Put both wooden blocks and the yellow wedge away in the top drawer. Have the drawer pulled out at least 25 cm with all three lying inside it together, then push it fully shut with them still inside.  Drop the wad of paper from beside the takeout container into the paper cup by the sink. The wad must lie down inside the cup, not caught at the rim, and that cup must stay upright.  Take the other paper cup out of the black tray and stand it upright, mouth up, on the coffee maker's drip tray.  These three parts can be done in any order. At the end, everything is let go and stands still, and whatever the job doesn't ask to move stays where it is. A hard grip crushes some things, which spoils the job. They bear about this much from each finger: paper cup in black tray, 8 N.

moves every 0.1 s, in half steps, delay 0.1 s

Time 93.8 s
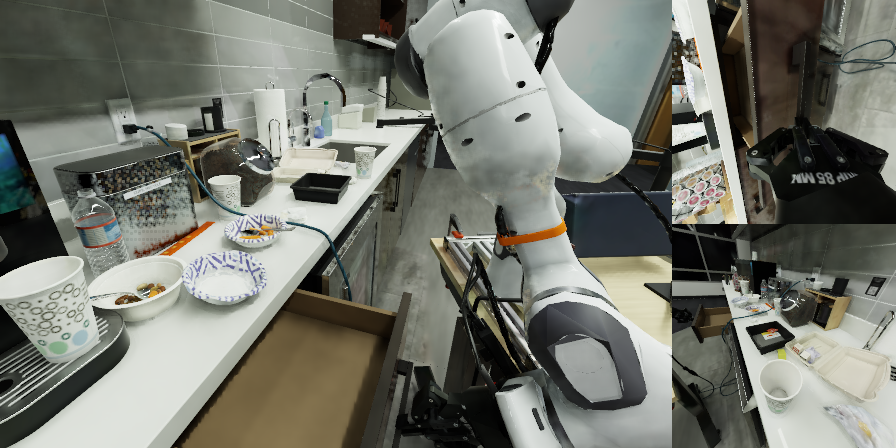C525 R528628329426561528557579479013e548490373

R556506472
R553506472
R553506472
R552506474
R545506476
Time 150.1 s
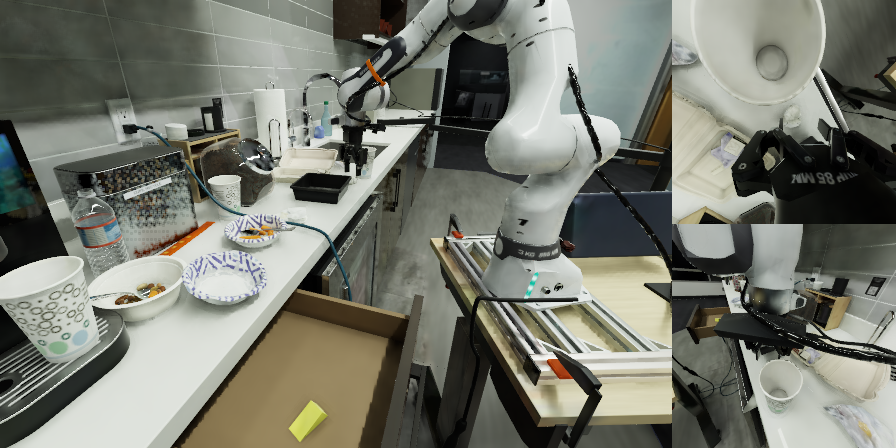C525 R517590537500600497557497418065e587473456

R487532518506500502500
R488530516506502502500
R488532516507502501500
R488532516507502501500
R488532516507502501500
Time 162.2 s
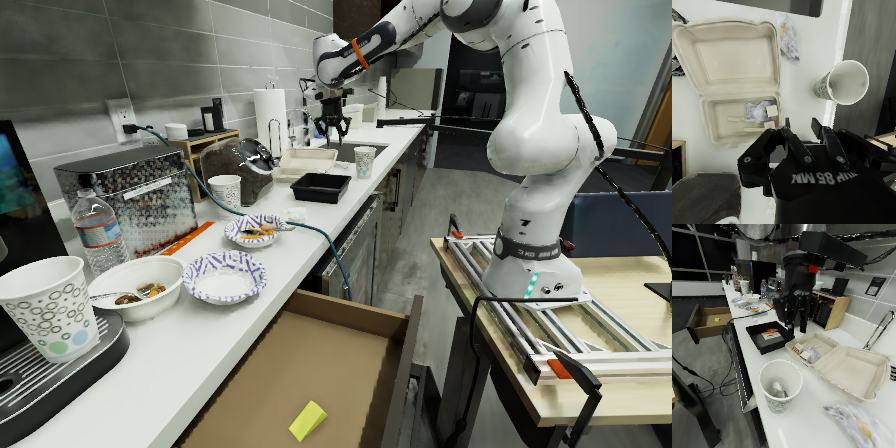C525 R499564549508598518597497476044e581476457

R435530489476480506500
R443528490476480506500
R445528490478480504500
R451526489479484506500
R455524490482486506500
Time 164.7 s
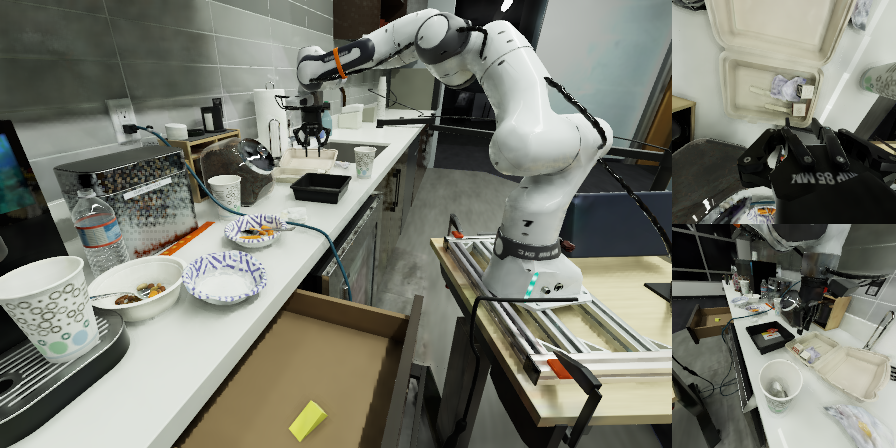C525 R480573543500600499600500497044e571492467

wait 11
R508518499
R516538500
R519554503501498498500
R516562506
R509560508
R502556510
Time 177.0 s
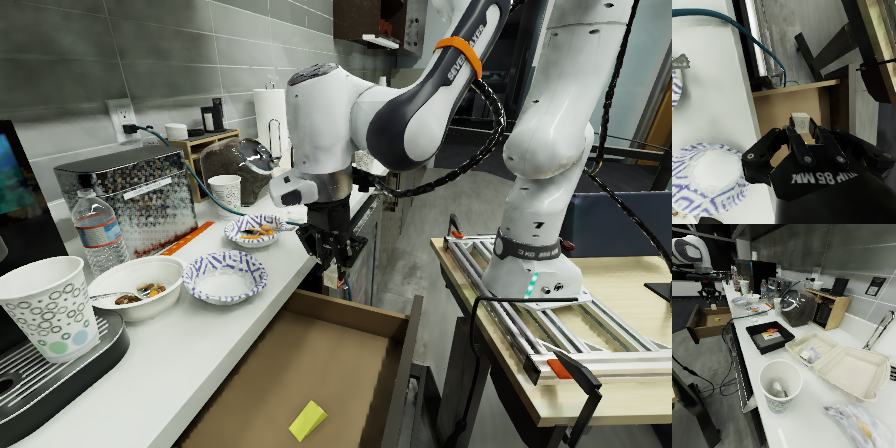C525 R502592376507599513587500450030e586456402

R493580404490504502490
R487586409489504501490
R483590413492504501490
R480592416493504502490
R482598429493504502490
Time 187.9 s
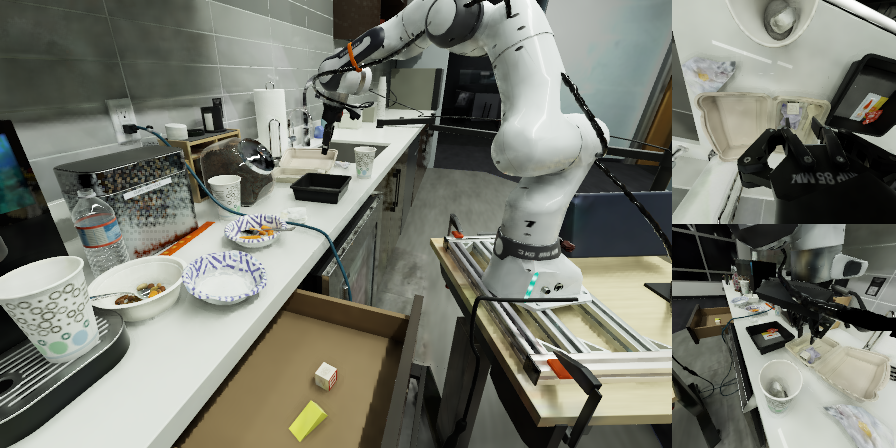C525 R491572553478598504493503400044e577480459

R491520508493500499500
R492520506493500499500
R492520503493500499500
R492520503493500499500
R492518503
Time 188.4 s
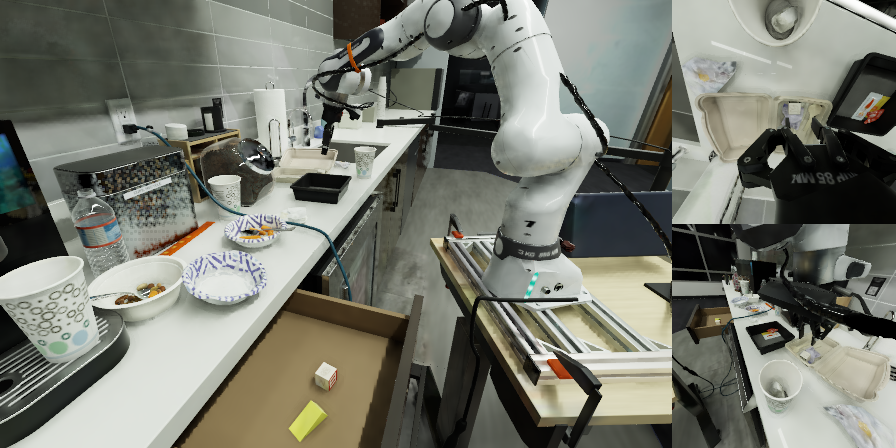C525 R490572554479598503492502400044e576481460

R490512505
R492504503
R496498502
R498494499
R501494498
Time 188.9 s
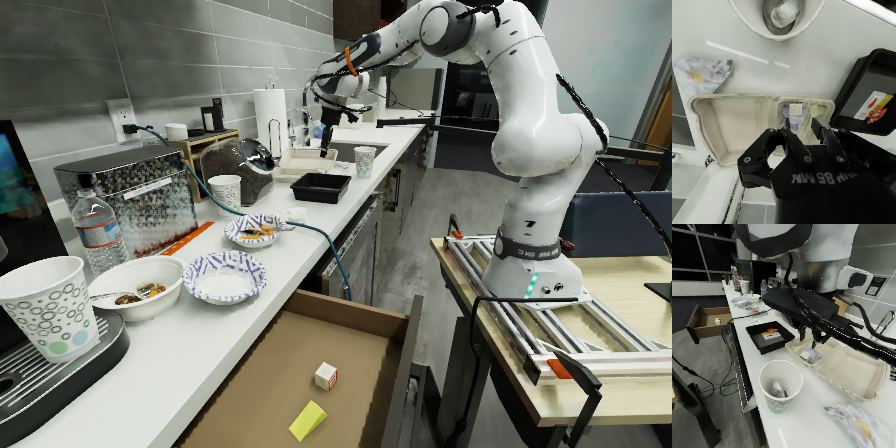C525 R489575555479598501492499400044e575484462

R503496497
R505498497
R505500497
R505500497
R504500495
R504500495
R504500495
R504500495
R504500495
R503498497
R503498497
R503496497
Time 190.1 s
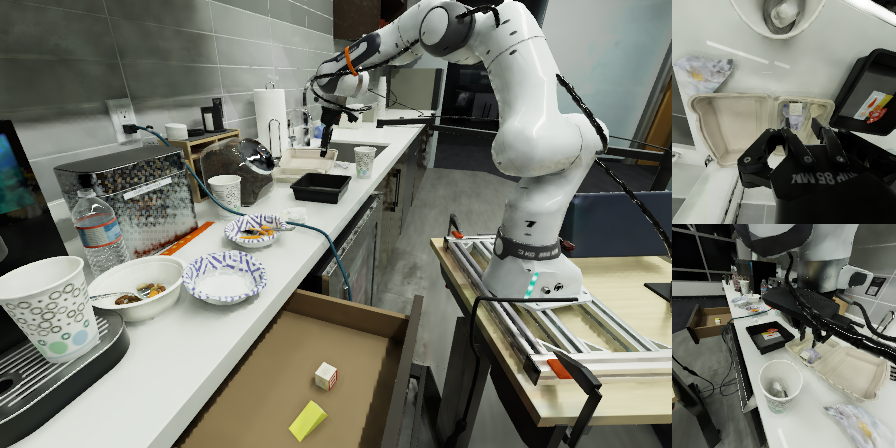C525 R489575555479598501492499400044e575484462

R501496498
hold
hold
hold
hold
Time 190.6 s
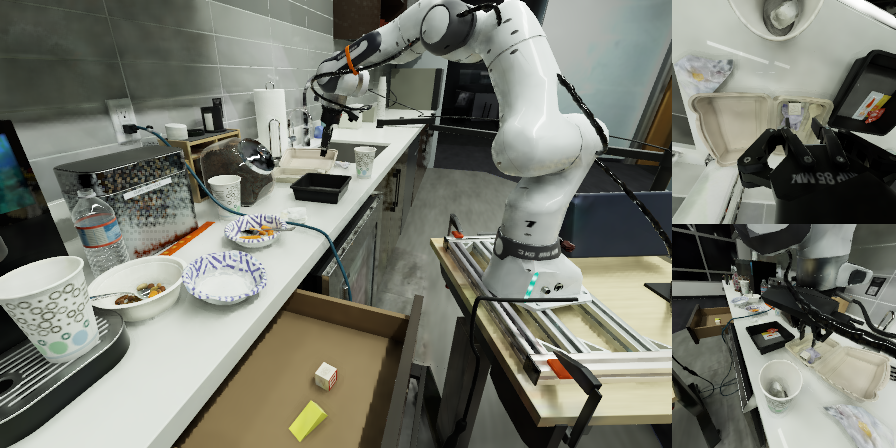C525 R489574554479598501492499400044e575483461

hold
R497522503
R496540502
R492556503
R488566508
R482568511
R480564514
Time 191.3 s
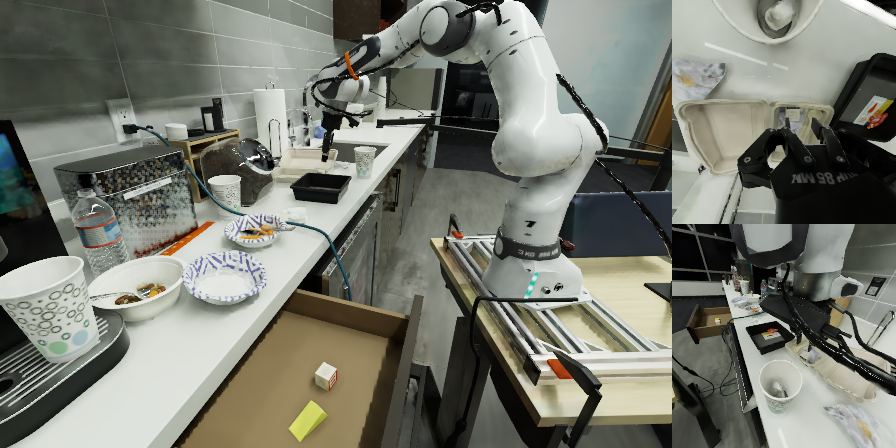C525 R490580553480598500492498400044e575484462

R478546516
R477538514
R477532514
R478526516
R478528516
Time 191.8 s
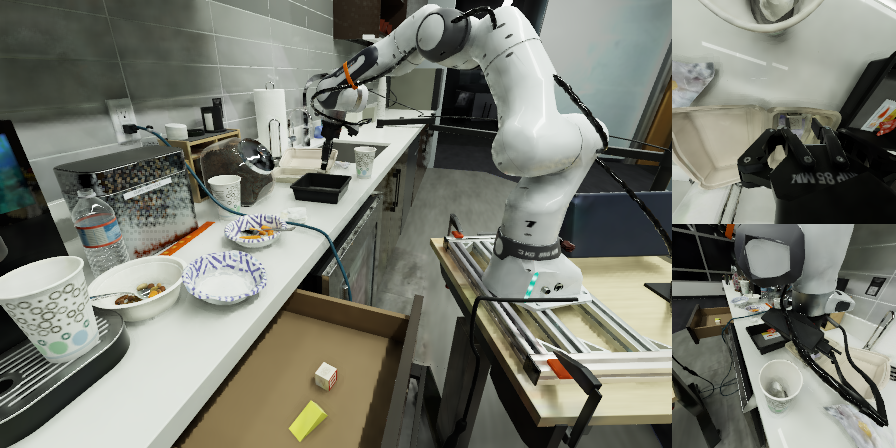C525 R490587553479598499492498400044e574486463

R480528517
R480530517
R480532517
R480530517
R481526518
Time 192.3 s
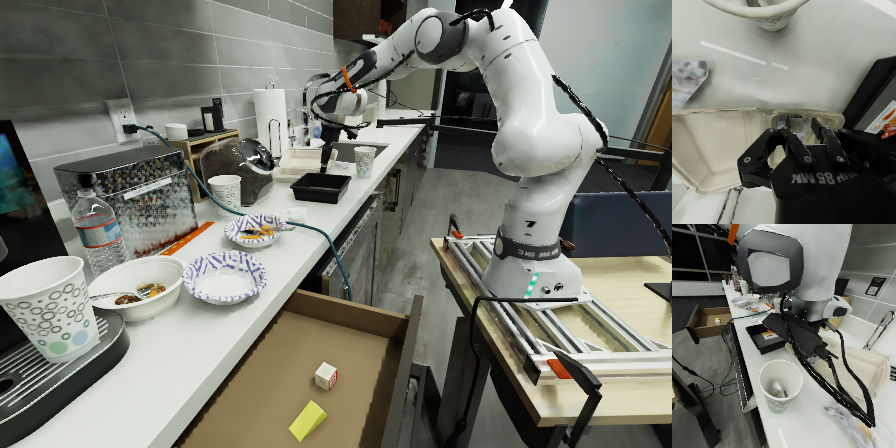C525 R489590552479598499492498400044e573488464

R483524517
R483522517
R483522517
R483522517
R483522517
R484522515
R486522509
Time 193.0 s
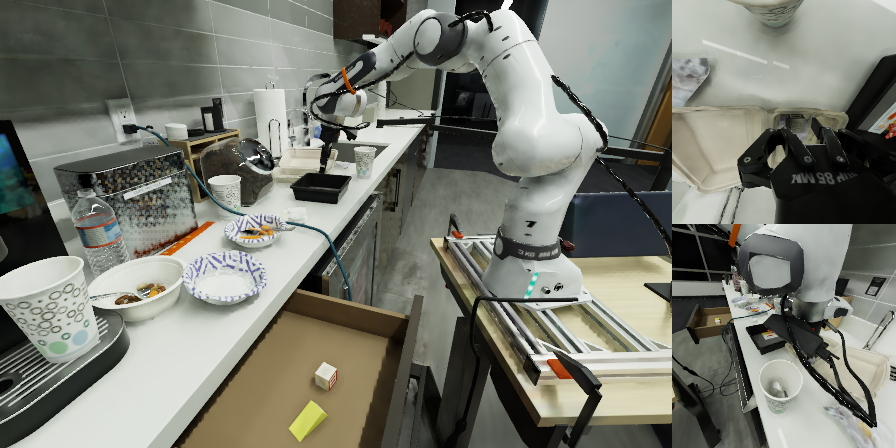C525 R488591553479598500492499400044e573489464

R491508511
R498492509
R502482507
R506482502
R507488495
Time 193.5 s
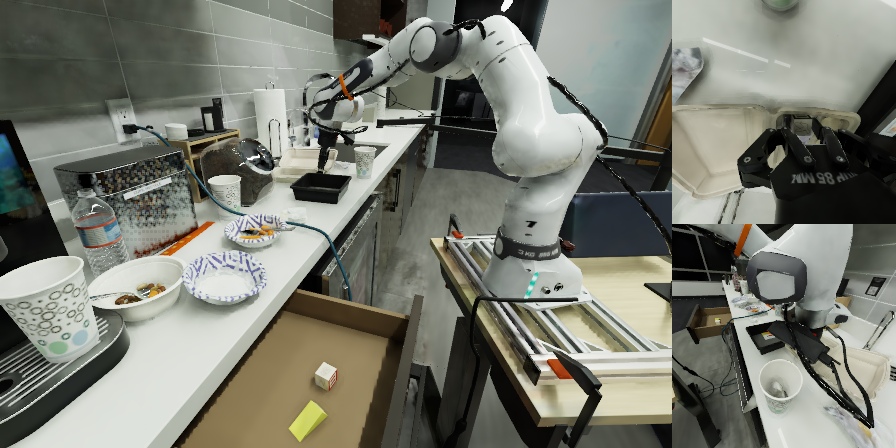C525 R486594555478598502493500400044e571492466

R508494491
R509496489
R509496489
R509496489
R509498489
R509498489
R507500492
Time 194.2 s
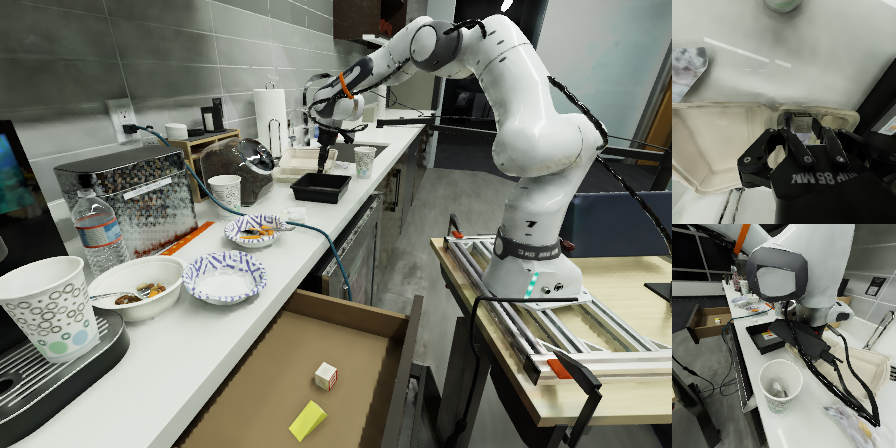C525 R486593555478598502493500400044e571491466

R504500495
hold
hold
hold
hold
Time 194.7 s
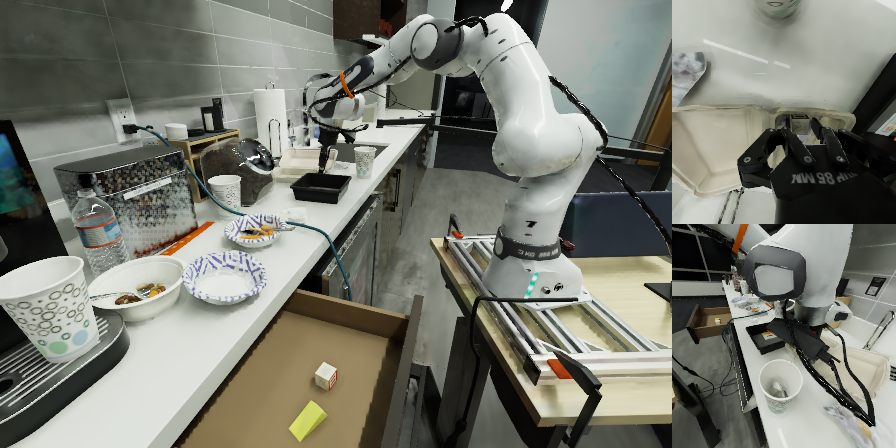C525 R487593554479598501492500400044e571491465

R499500502500500500460
R499500502500500500460
R499500502500500500460
R499500502500500500468
R499500502500500500470
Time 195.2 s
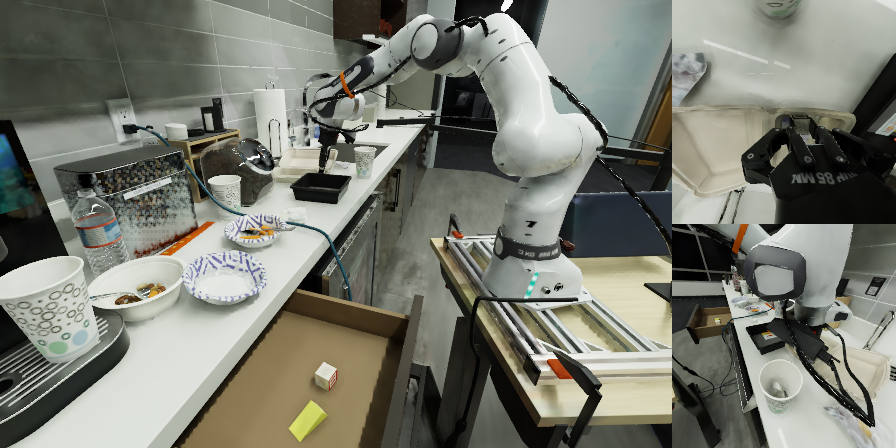C525 R487593554479598501492500400030e572490465

R499500502500500500470
R499500502500500500470
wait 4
R506464500
R514428496
R519398485
R522380472
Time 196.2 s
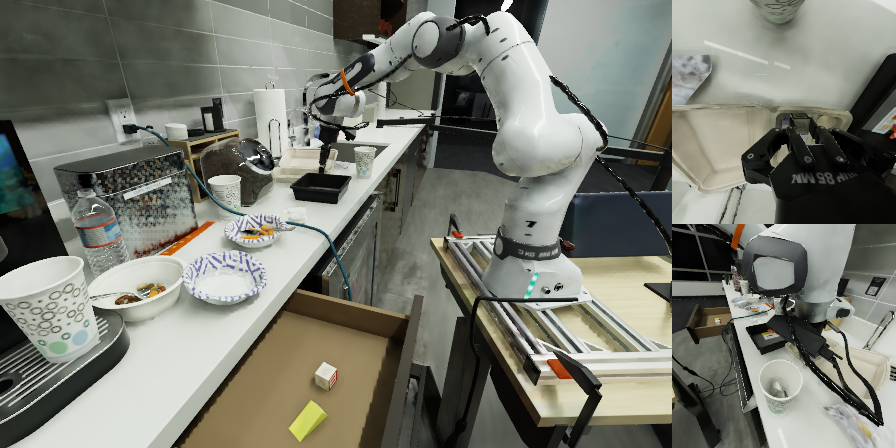C525 R488589555479598501492500400030e572489464

R516410472
R512450471
R508486478
R503508484
R502512489
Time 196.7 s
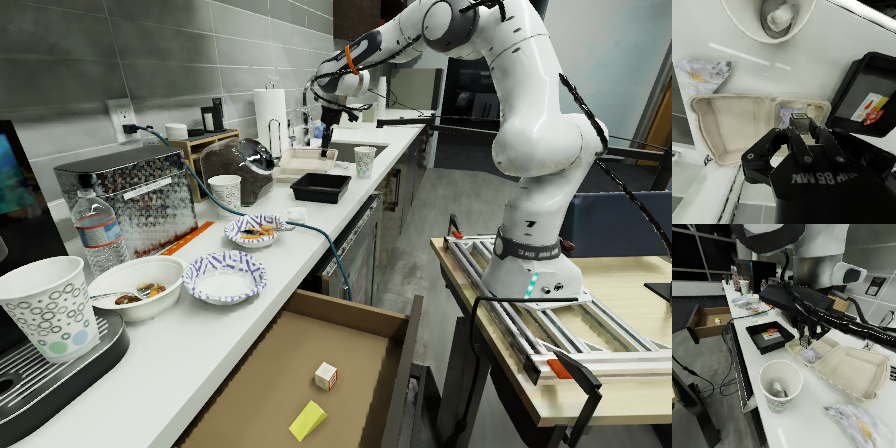C525 R490574552480598502492501400030e575481460

R499508492
R495502496
R493498499
R494496500
R496496502
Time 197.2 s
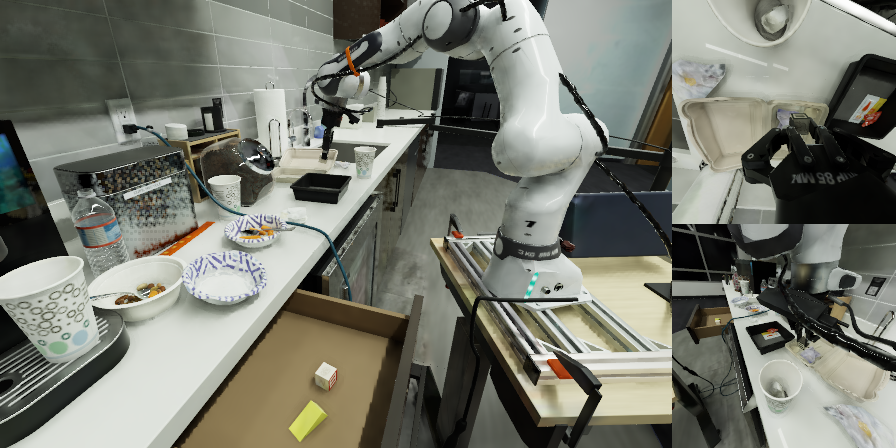C525 R490576551480598500492499400030e576481460

R497498503
hold
hold
hold
hold
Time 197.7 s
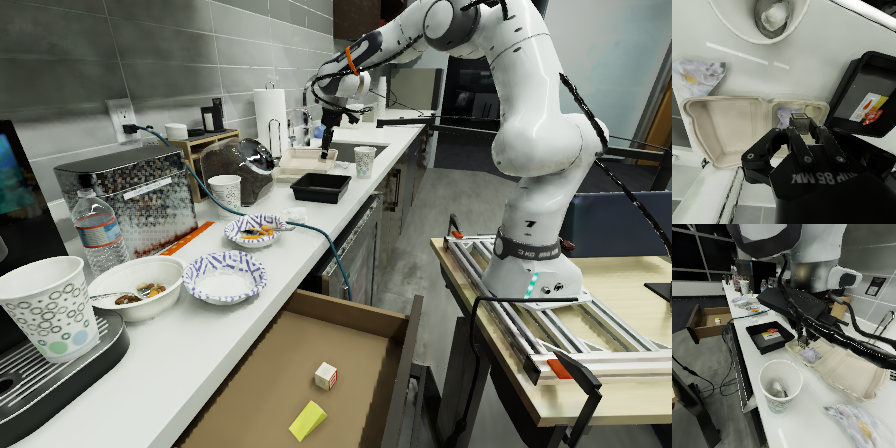C525 R490576551479598501491499400030e576480459

R499500470501496498490
R499498441501492498490
R499498428500490497490
R502494412501488496490
R506494405501486496490
R507494400504486495490
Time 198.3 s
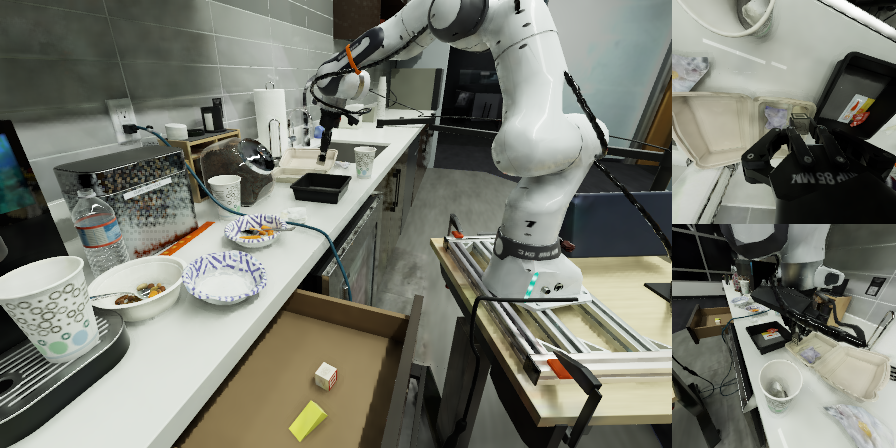C525 R489576541479598500496499400030e577476455

R508494396504486495490
R507494395504486495490
R508494396504486495490
R507494397504486495490
R507492397504486495490
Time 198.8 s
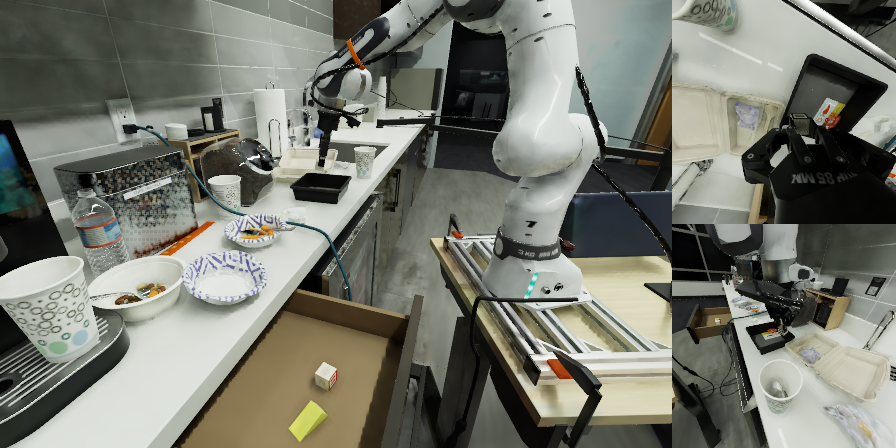C525 R488576523482598499505500400030e580468445

R507492400504486495490
R504490400504486495490
R504490400504486495490
R503490402503486497490
R502490403503488497490
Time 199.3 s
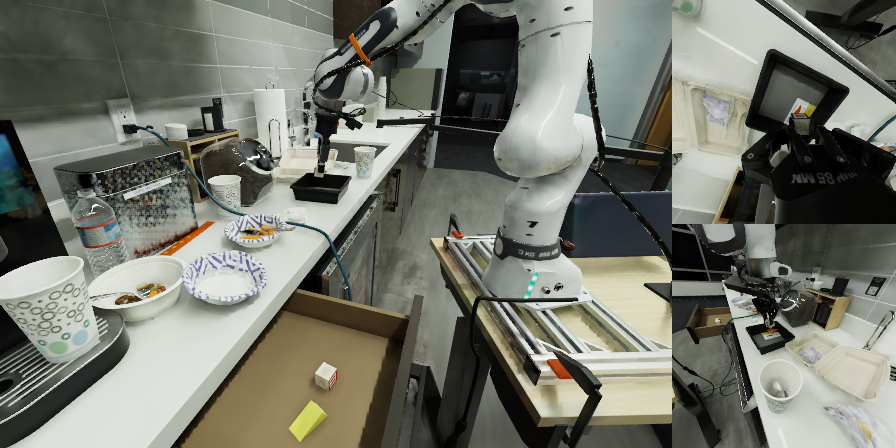C525 R489576504485599498514500401030e583462436

R502490403504488498490
R500488405504488498490
R499488404504488498490
R497486402504488498490
R496486404504488498490
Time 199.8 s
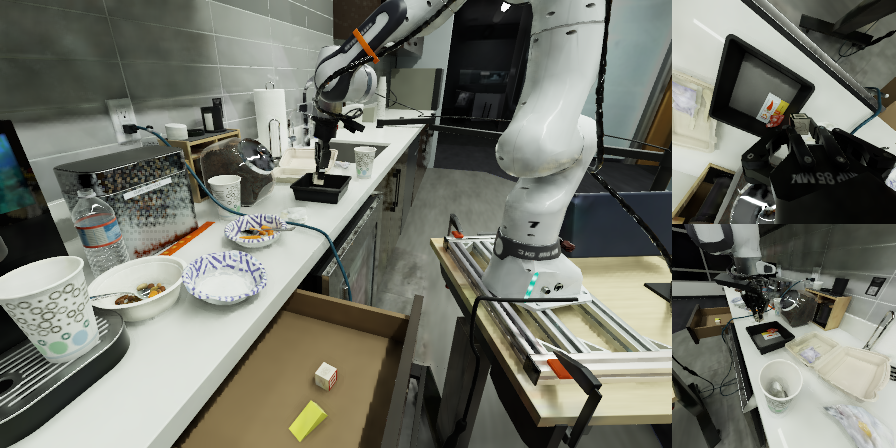C525 R489576485487599498523501403030e586458426

R496486404504490498490
R496486404504490498490
R496486404503492497490
R495484403503492497490
R492484403504492498490
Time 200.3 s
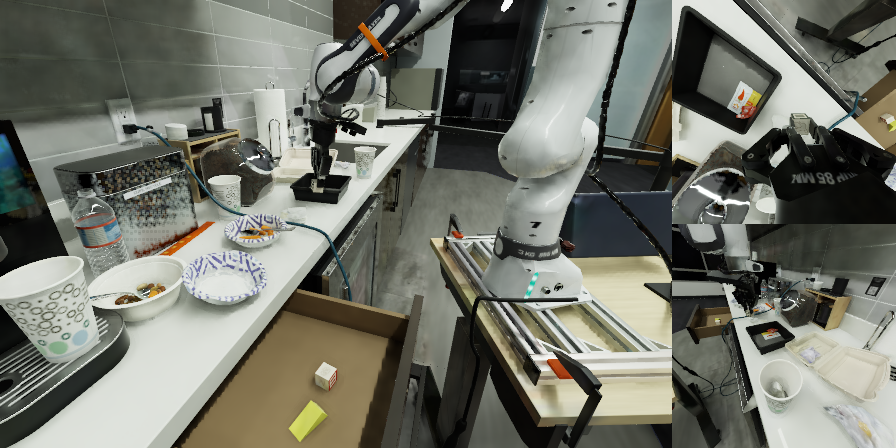C525 R489576467490599498532501405030e589456418

R492484403504492498490
R495486403503492500490
R496486401501492498490
R496488404501492498490
R497490402504492498490
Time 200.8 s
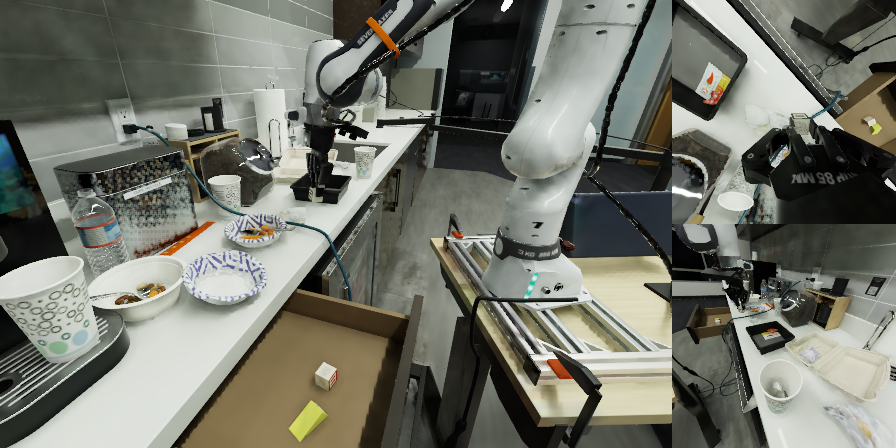C525 R490576448492600498540501408030e592455410

R499492401504492498490
R499494401503492497490
R502496401501490498490
R503498402501490498490
R505500403503490500490
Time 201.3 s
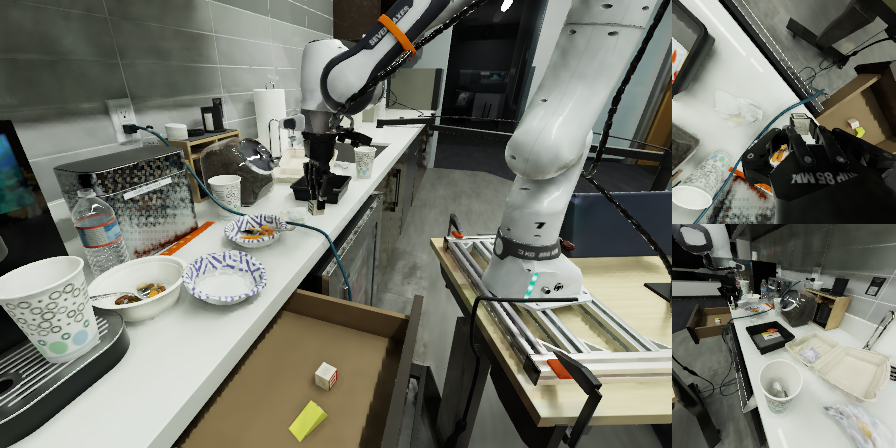C525 R491578430495600498548501412030e595454405

R505502403503492500490
R505504403503492500490e517498486
R506506405503492500490
R509508404503490500490
R511512409503490500490
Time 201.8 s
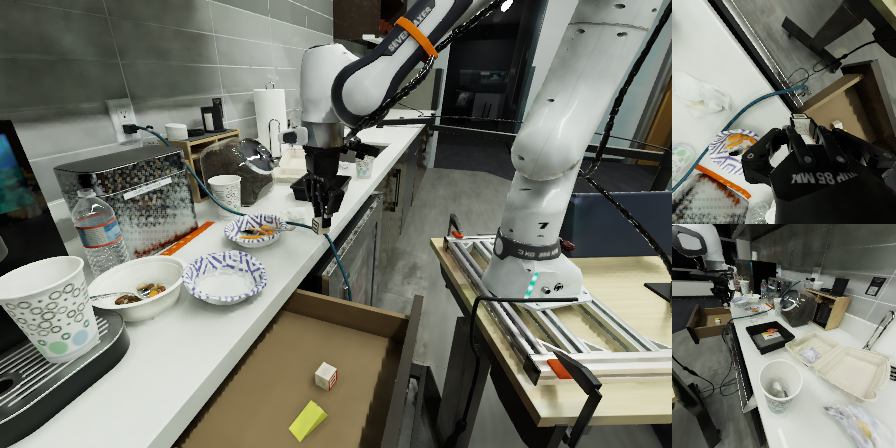C525 R495582412498600498555500417030e597454401

R511512409503490500490
R511514409503490500490
R510516406503490500490
R510518406503490500490
R509524404503490500490
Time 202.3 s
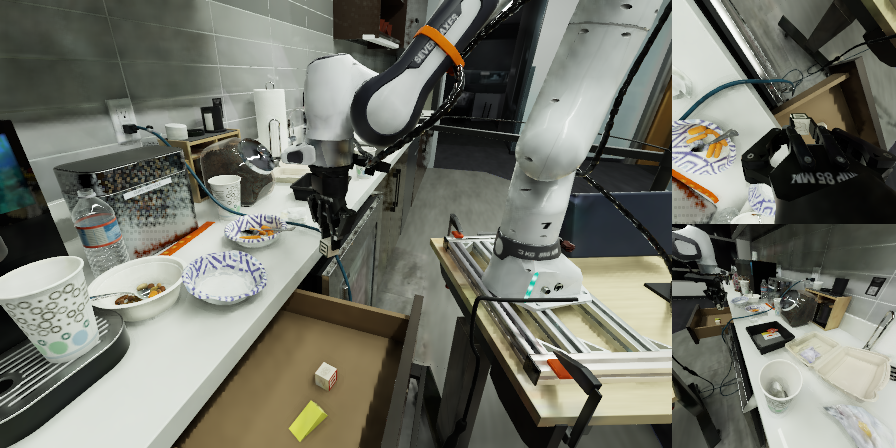C525 R500587396500600499562499422030e598454399

R509528404503490500490
R507534403501488498490
R503546408500490500490
R497556412498492499490
R496564417
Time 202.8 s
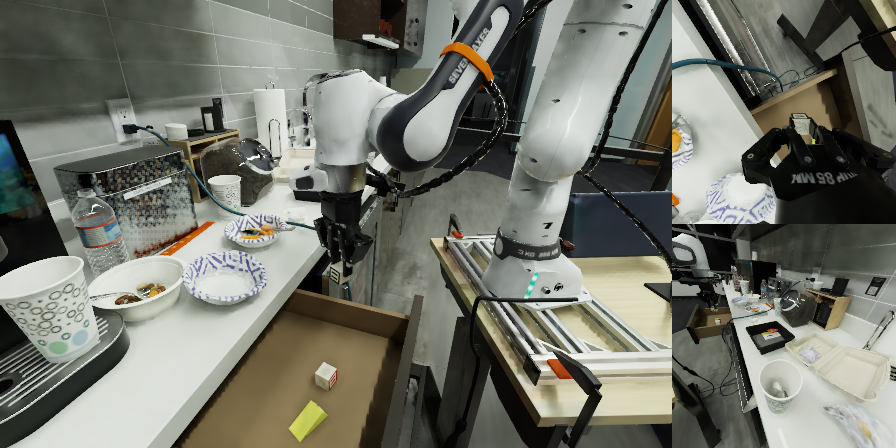C525 R506593381501600502568501427030e595455398

R489578427
R484588436493500499490
R480596443493502499490
R480602453491504498490
R476598461493504499490
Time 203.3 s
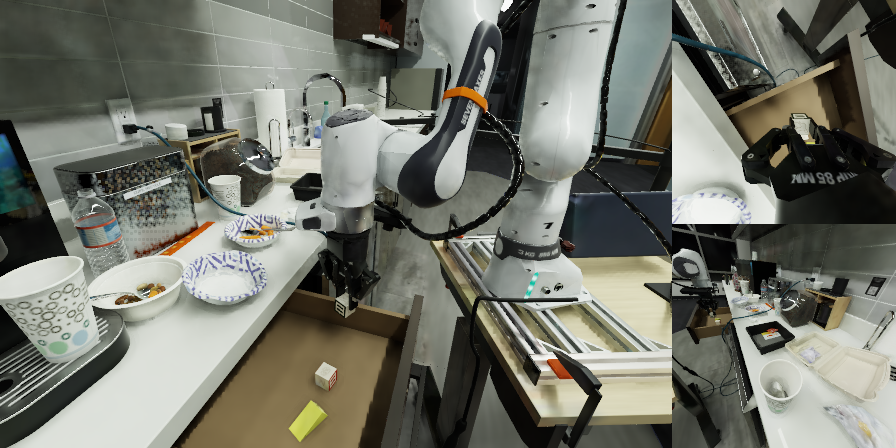C525 R508609373500600503571502429030e578459407

R471590467494504498490
R467576471
R466564475
R466552478
R466544481
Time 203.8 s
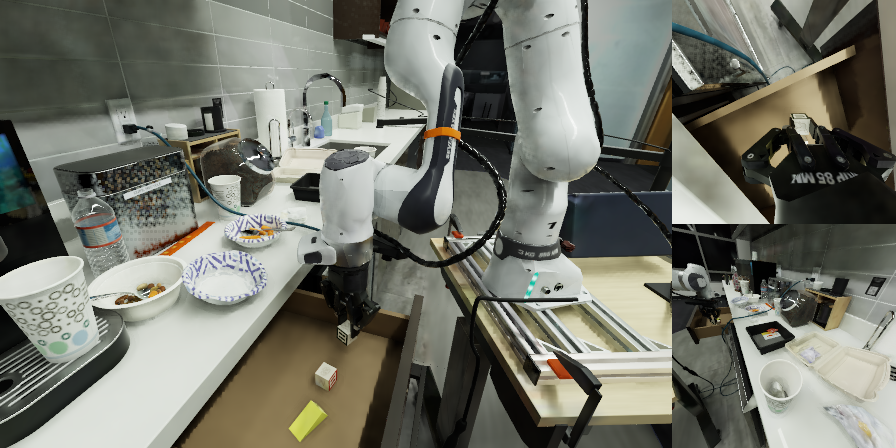C525 R509622371502600501570499429030e564466412

R468534485
R468530488
R468528488
R469528489
R469528489
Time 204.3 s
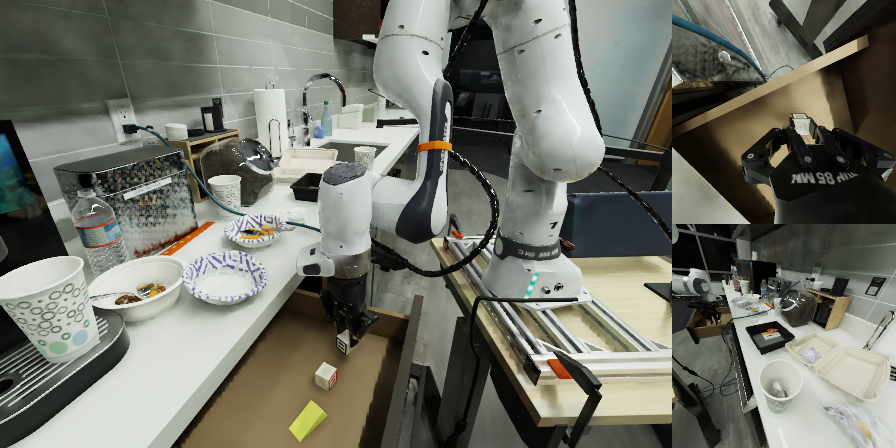C525 R508627370503600500570498429030e559469412

R469528489
R471522491
R471518491
R471514491
R470510492
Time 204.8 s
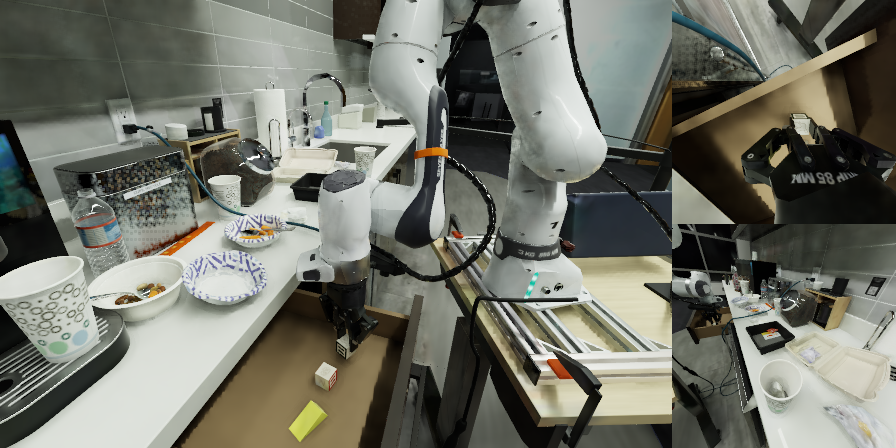C525 R508629370503600500570498429030e557471412

R470510492
R470510492
R475510492502502504514
R485508495502502501514
R494506498500502500514
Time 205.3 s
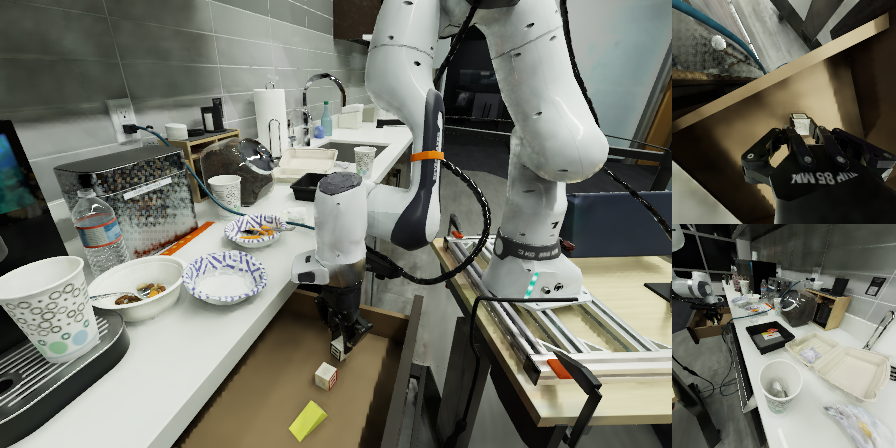C525 R505630369501600500569500428033e555472411

R497502500500500500508
hold
R502496504
R503496503
R503496503
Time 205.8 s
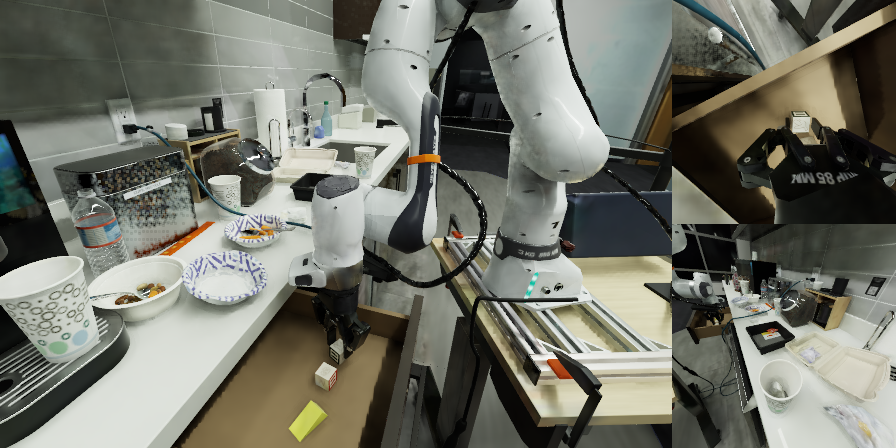C525 R504631369501600500569500428044e554473411

R503496503
R503496503
R503496503
R503496503
R503496503
R503496503
R503496503
R503496503
R503496503
R503496503
R502496501
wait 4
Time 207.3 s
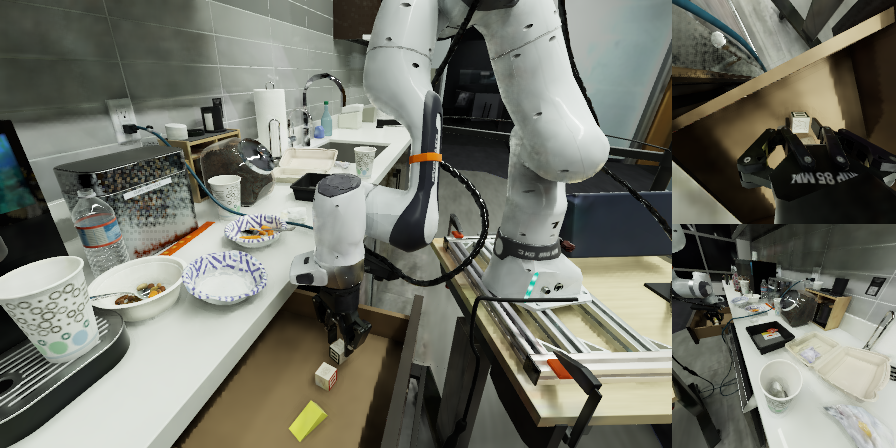C525 R505630369501600501569500428044e556472411

hold
R505464497
R511428494
R516390485504506514460
R522364484509512529460
R533368481514514536460
R539378476513518540468
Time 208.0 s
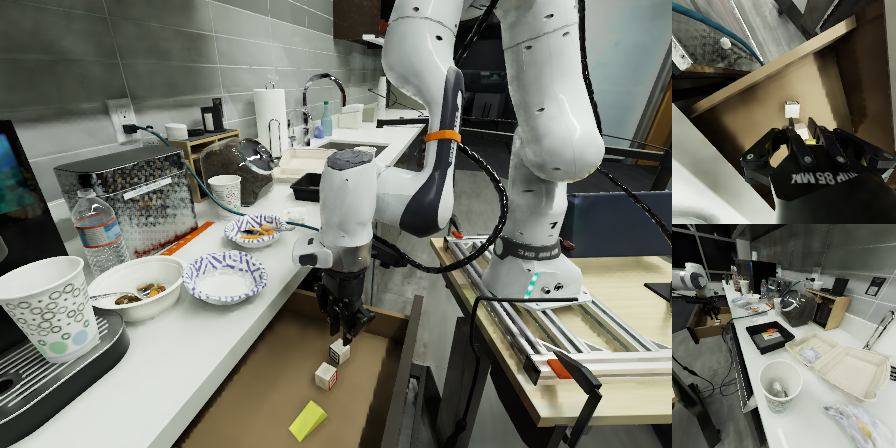C525 R505617365494600500568504426027e566465409

R549402465509520542478
R554422457507520543488
R562448447506520542500
R565468440503518540500
R566480436503518537500
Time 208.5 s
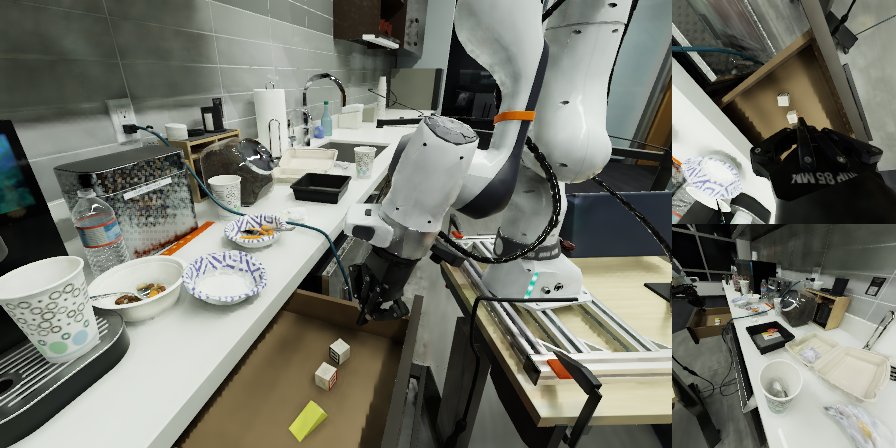C525 R515603357470595509556525421000e590455399

R565486437503518537500
R561486436504518538500
R559486432504518538500
R559486429504518538500
R560488425503516537500
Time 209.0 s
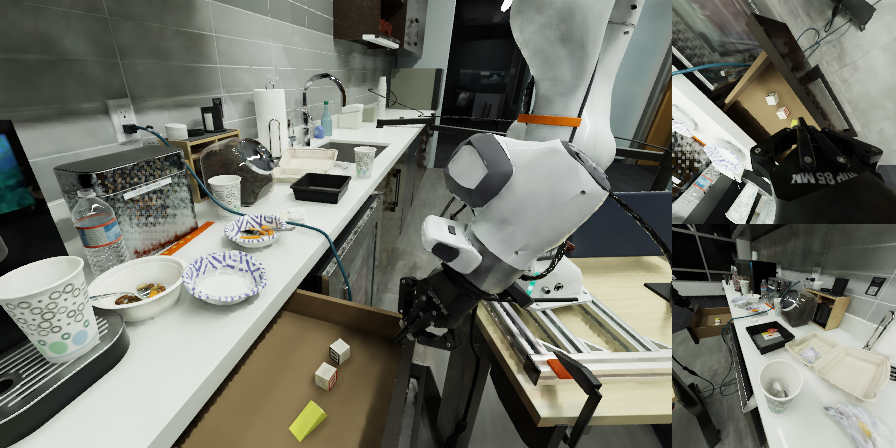C525 R529602347452586517541539418000e598455393

R548512423501514533500
R540540421497510524500
R536564422495510515500
R522596435493510499500
R509616447494510492500e290594452
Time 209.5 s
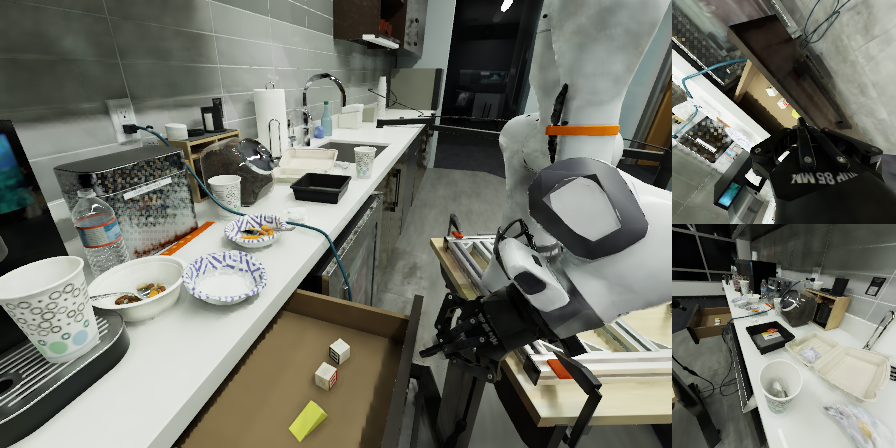C525 R537602338433571522526550418000e590457389

R500612463495508488500e330590455
R491590477498508487500
R486564483499506492500
R478540486500504494500
R474524488
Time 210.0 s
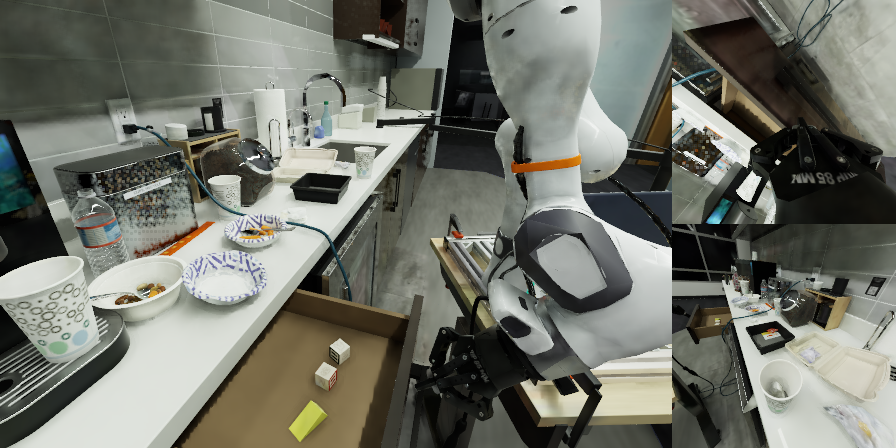C525 R535615336436573523525548416000e567467385

R473518492
R470516495
R463514500
R454514505
R429514512
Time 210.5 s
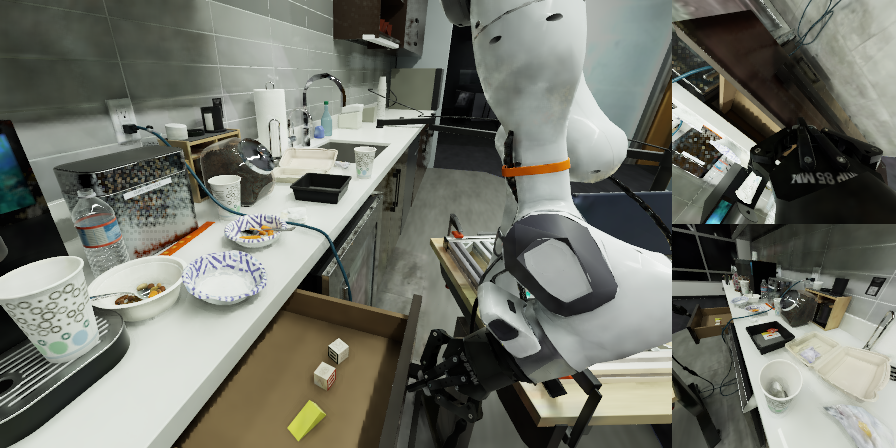C525 R532616336435573522525548416000e565468386

R408514521
R398514526
R387512529
R385510532
R386510531
